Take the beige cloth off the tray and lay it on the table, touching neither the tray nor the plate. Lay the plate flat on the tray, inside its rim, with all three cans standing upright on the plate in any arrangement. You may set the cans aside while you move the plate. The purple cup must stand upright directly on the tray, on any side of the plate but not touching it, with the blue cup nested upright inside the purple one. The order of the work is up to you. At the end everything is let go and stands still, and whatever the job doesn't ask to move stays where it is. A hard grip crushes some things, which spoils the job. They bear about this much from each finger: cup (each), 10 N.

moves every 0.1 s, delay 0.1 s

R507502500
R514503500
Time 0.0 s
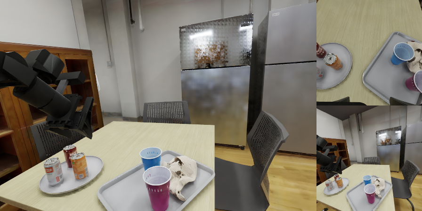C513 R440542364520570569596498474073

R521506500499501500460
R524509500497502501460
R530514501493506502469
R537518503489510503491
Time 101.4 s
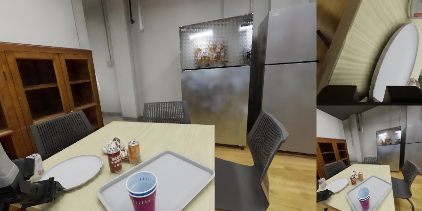C513 R399608386488567573487426566008

R502506498
R502506498
R502506498
R502506498
R502506498
R502504498499500501492
R502501498500500501492
R502495497504500502492
R502488496507500502492
R503481494509500502492
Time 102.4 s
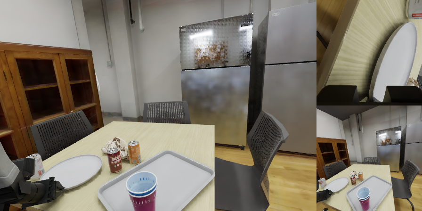C513 R398608387487565575488424564008

R503475494511500502492
R502467497513500502492
R502460499515500502492
R501455501517501503492
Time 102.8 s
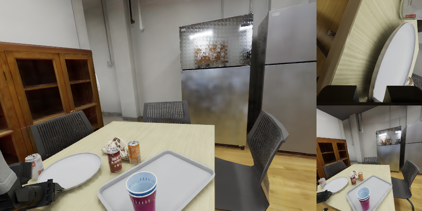C513 R399605385485559579490419558008

R502454501517501503492
R503457499516502502492
R504458497516502502492
R504462497516502501492
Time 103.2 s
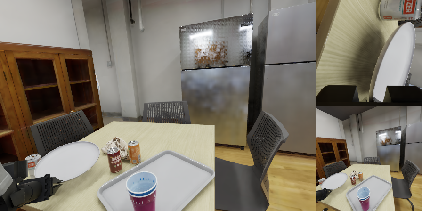C513 R399596385483547587493412546008

R503465497515502501492
R503465496511502500492
R503465495507502500492
R504458493506502500492
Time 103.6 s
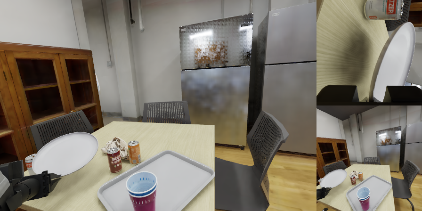C513 R399590385483538591494407537008

R503450494507501501492
R503449493507504501492
R503451493507508501492
R504450491507511501492
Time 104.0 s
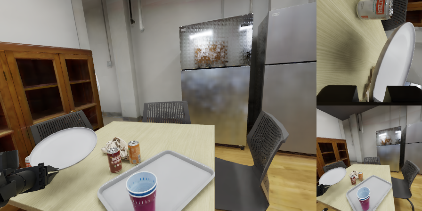C513 R400581383484539591493408538008

R506444493508513502492
R507433496511515504492
R507427498512515505492
R508427496512516505492
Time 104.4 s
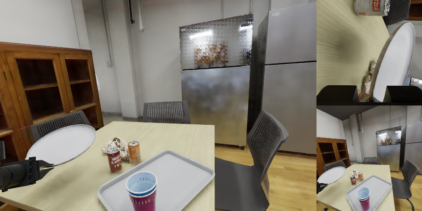C513 R400573379492542590493409542008

R510431495511516505492
R514433494511517505492
R517434494511517505492
R523436495511518505492
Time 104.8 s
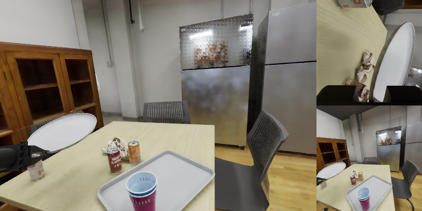C513 R402559377503541591496409542008

R528438496511518505492
R536444498511520505492
R542448499511521505492
R536458499510517504492
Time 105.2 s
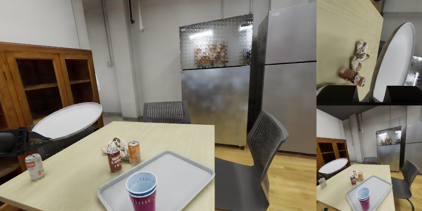C513 R408548377516540590502408540008

R538464500510516503492
R541468502509515503492
R548469503508517502492
R549474505508516502492
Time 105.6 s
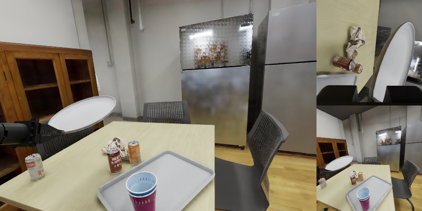C513 R420543378529538588508407537008

R547481507507515501492
R547488508505514501492
R533489507504510501492
R531489506505509500492
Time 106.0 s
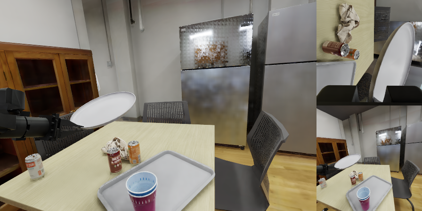C513 R436542380543537582515407534008

R533490508507510500492
R541494508506512500492
R532493504504510500492
R530498502504509499492
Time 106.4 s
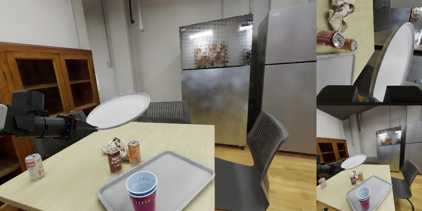C513 R447545382552536577519407531008

R530500502506510499492
R537506501505512499492
R530507497502510499492
R526513494502510499492
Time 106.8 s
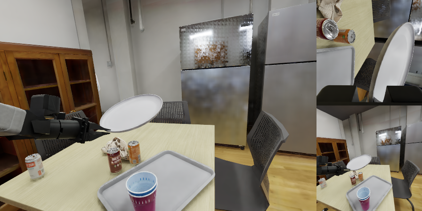C513 R457549384559535572522406527008

R524516492504511499492
R528526487502513499492
R523526483499511499492
R522530481499512499492
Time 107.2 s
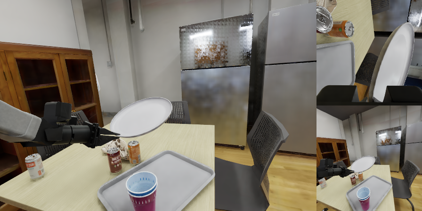C513 R465555384565533568523406523008

R521528482501512499492
R520528481501512499492
R521532478499513500492
R521531479500514500492
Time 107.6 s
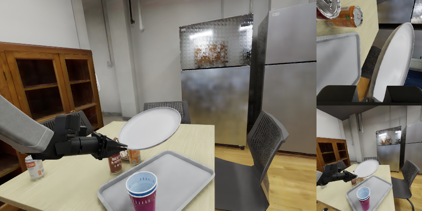C513 R470565382570533563525406522008

R519526480501513499492
R516521481501513499492
R512522483501510499492
R510523485502508499492
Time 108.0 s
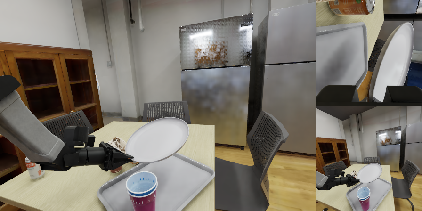C513 R475575379575534556527406520008

R508525487499506502492
R506527487495505505492
R505525491495504507492
R505520497498503507492
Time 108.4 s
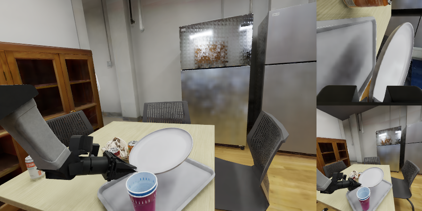C513 R476585377576540551531408525008

R504513503501503506492
R504501505504502504492
R504498505504502503492
R504498504503502503492
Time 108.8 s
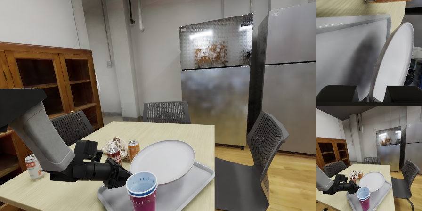C513 R476593376573548549538412529008

R505500504503503503492
R504501504503503502492
R504500503503503502492
R504499503502503502492
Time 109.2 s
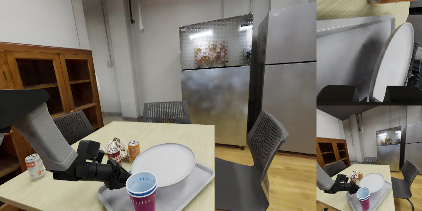C513 R477596376571551548541414530008

R505499503502503502492
R505495503503503501492
R505493502504502500492
R504491502504502499492
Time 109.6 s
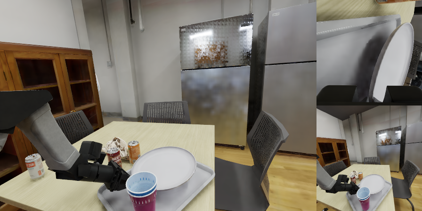C513 R477598377570554547543416532008

R504491502504502499492
R504491501504503498492
R505490501504503498492
R504491501503503499492
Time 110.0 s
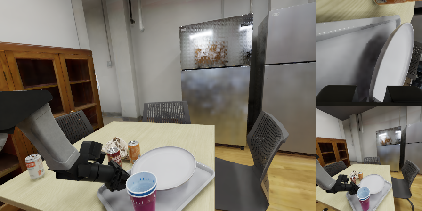C513 R477598377570554548544416531008

R504492500502503499492
R503492500502502498492
R502493500
R502495499
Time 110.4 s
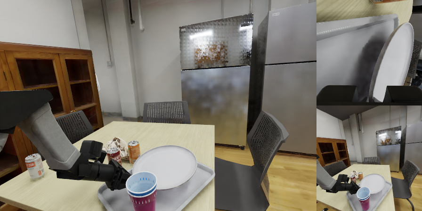C513 R477597377571553547544415529008

R501496500
R500496500
R500497500
R500497501
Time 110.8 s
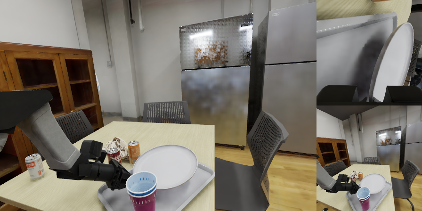C513 R478597377572552547543415529008

R500497501
R500498500
R500498500
R500498500
R500498500
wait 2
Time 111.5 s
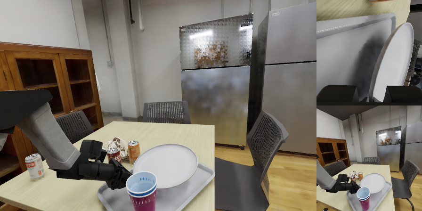C513 R478596377572551547543414528008

hold
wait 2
R499503499499500502492
R499504499498500503492
R499508500497500505492
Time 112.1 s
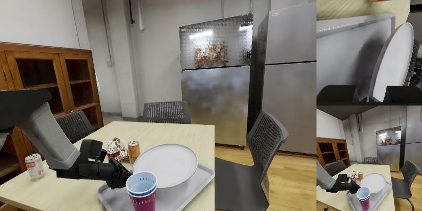C513 R478596377572552546543415529008

R499510502497500508492
R499511506497499511492
R498512509498500512492
R498511511499500512492
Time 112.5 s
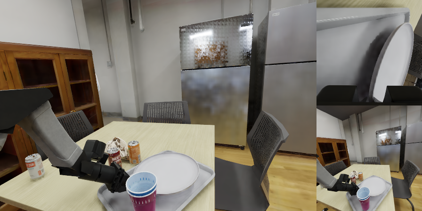C513 R478600374568561541549421537008

R497511511499500511492
R497514509500500509492
R497518507501500507492
R497522505500500505492
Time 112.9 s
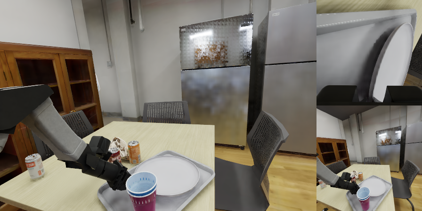C513 R478601375563567540555426538008

R497525503499500504492
R497525502498500504492
R496522501498500504492
R498517502499500504516
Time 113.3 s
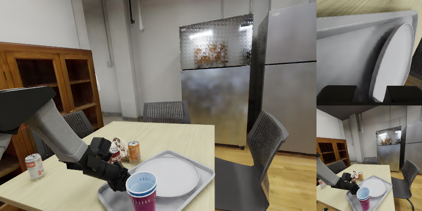C513 R478603376562567540556426538008

R499515503499500503516
R500514503499500503515
R500514502498500503500
R495510499497500504500
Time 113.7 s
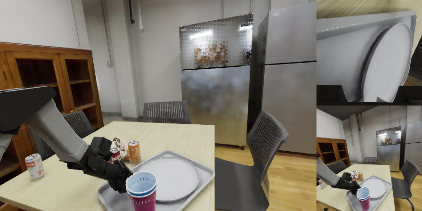C513 R478602377562567541556426536025

R490506495497500504500
R481498490498500504500
R474487488499500503500
R468482487500500504540
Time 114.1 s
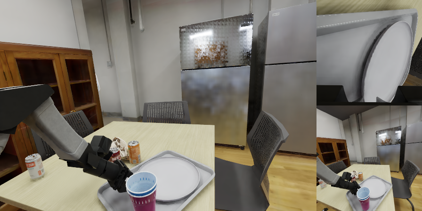C513 R478600375562568540557427537024

R463484490500499506540
R457482495500499512536
R451478499501498517514
R445469510505498520500
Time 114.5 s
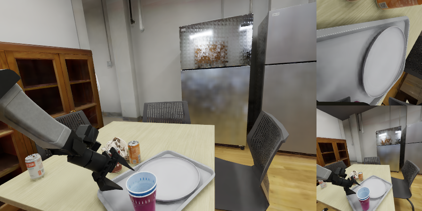C513 R467589372558571539559430540071

R441461522510497521500
R435463526510497522500
R431471523508497523500
R435484520505497522500
